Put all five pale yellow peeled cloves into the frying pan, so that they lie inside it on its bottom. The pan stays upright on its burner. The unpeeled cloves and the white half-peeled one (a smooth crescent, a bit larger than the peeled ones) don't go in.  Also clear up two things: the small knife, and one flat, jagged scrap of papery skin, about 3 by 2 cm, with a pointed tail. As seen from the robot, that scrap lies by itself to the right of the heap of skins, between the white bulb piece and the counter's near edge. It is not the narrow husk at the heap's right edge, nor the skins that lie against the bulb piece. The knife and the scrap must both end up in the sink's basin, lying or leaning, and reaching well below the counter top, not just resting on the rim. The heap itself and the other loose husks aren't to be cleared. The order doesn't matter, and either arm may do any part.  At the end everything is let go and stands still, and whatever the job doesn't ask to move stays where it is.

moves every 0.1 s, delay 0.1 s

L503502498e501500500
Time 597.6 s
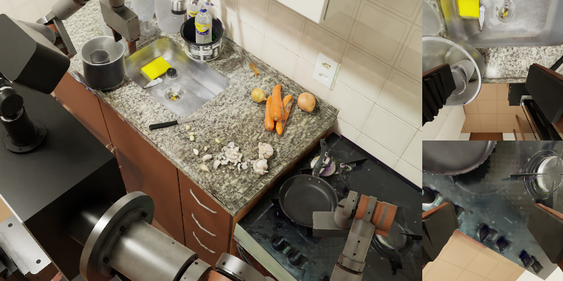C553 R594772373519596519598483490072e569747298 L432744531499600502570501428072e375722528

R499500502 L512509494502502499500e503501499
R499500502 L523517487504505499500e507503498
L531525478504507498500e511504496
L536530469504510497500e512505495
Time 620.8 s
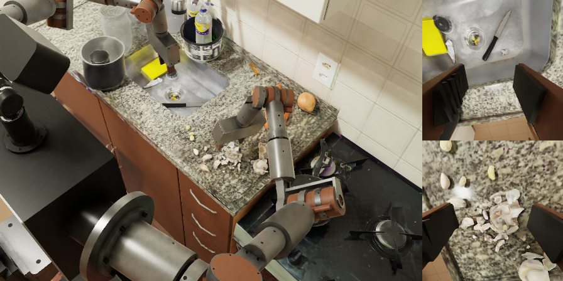C553 R518776454478596518588511545072e552720367 L466765527505600503554500416046e386693537

R489494520501495491500e486470522
R495494514501497493500e490478515
R499496508501499496500e494487508
R500498503e498495503
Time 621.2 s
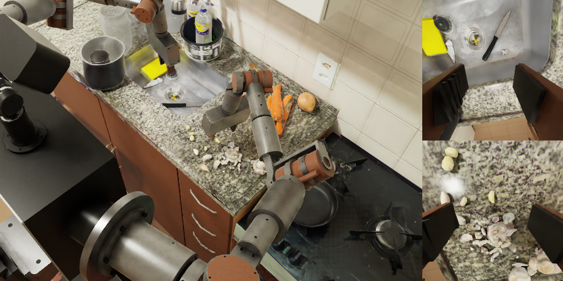C553 R513774462488598518586501551072e547708376 L466765527505600503554500416046e386693537

hold
hold
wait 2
R498507500500502500500e496503501
R495519500500506500500e492510499
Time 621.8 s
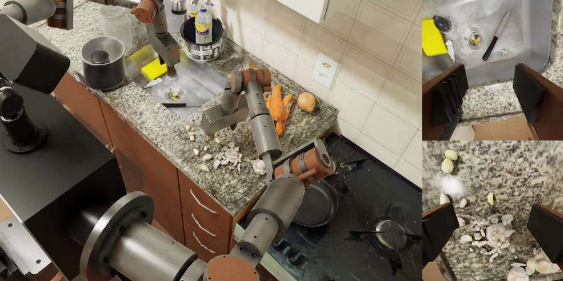C553 R513774462489598518586500550072e547708376 L466765527505600503554500416046e386693537

R494521499499507500500e491511499
R497511499499503500500e495505500
R499502500
hold
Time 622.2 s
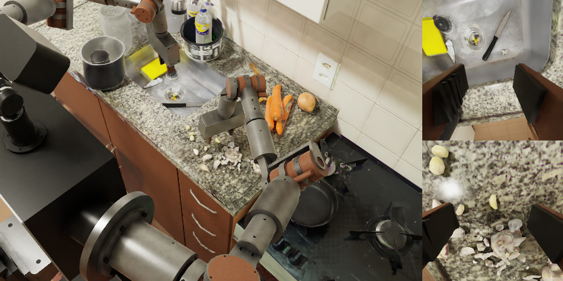C553 R512779462491598518590500544072e544710376 L466765527505600503554500416046e386693537

hold
hold
R498503503500500500460
R497506506500500500460
R497507506500499500478
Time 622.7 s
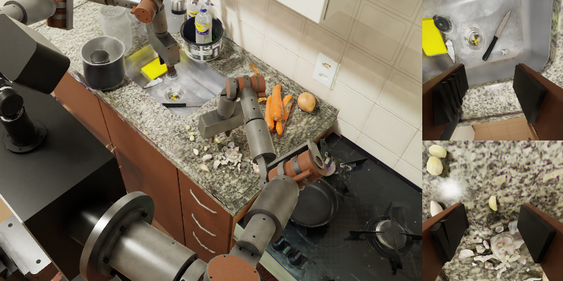C553 R511781463491598518590500544044e543710376 L466765527505600503554500416046e386693537

R497508505500499500493
R497509504
R498509503
R499509501
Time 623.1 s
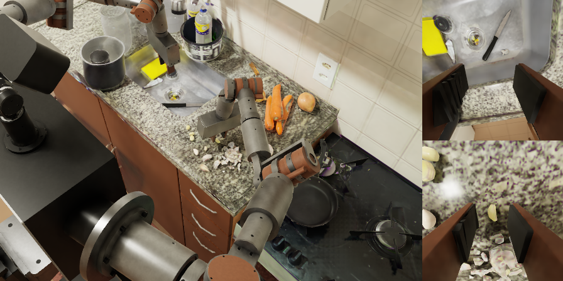C553 R511784465491598518589500545030e540710378 L466765527505600503554500416046e386693537

R499510500
R499509500
R500508500
R500506500
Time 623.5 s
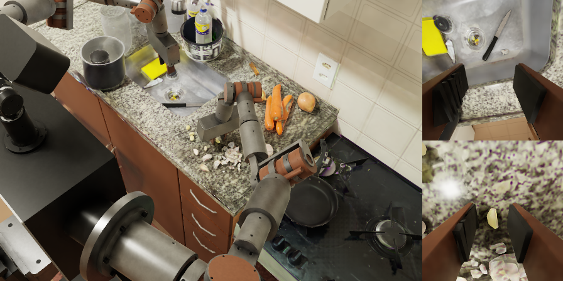C553 R510788466491598518589500545030e538711378 L466765527505600503554500416046e386693537

R500504500
R500501500500500500477
R500500500500500500477
R499500500500500500495
